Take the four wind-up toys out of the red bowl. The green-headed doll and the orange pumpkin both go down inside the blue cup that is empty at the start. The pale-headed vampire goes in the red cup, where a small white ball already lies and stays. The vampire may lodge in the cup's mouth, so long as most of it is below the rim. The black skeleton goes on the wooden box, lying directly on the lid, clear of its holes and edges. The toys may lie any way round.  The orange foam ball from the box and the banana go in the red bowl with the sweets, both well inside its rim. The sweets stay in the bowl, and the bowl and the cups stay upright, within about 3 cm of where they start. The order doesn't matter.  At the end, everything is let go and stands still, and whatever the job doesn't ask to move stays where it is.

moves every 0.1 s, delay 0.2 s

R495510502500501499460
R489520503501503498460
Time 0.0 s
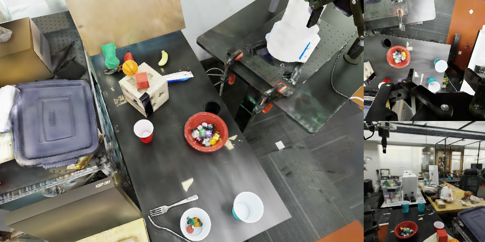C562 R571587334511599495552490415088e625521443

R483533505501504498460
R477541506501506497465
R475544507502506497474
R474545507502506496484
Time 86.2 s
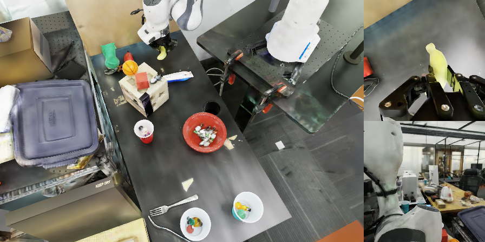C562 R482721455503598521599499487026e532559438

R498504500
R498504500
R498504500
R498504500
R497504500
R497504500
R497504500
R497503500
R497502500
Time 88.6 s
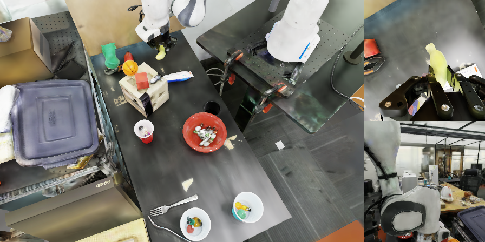C562 R482707442501598519599501489026e539547434

R535474467502502498490
R529479475502502499490
R529480473
R530481471502502499490
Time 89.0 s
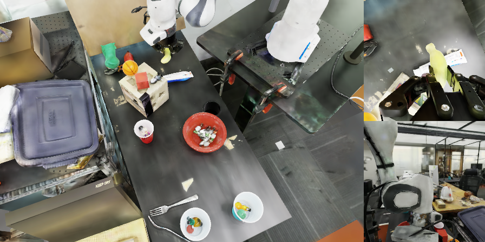C562 R489701431502598520599500490026e545540429

R533481466502502499490
R528483474502502499490
R528484472502502500490
R529485471502503500490
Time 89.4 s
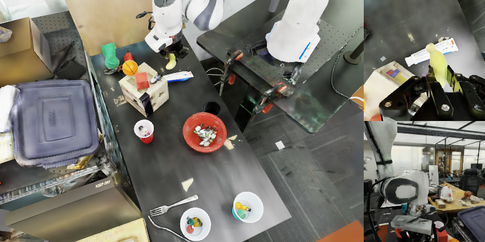C562 R494698421503598519599499490026e548537424

R531487467502503500490
R527488475502502500490
R527489473503502500490
R527491472503502500490
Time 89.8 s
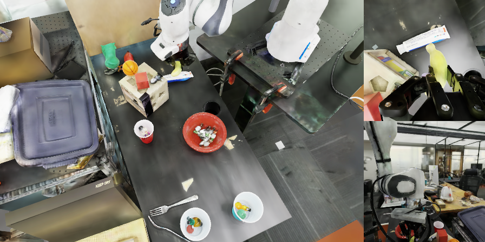C562 R500697410503598519599499489026e550535420

R530492468503502500490
R525492476502502500490
R526493475502502500490
R526495474503502500490
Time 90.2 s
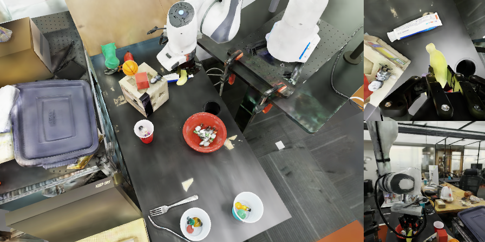C562 R506697399503598519599499489026e551534416

R528497469503502500490
R523496476503502500490
R524500474503502500490
R524503474502502500490
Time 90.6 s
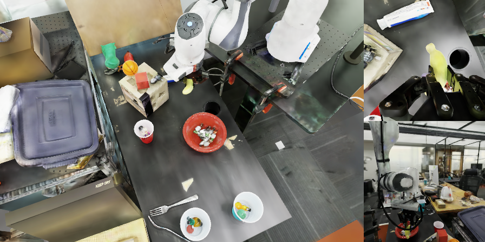C562 R511698389503598519599499489026e552534411

R526507470502502500490
R522507477502502500490
R522510475502502500490
R520513472
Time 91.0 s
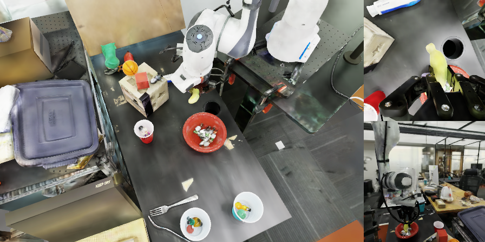C562 R517699380503598519599499489026e553534406

R520516467
R515514474
R515518473
R514522472
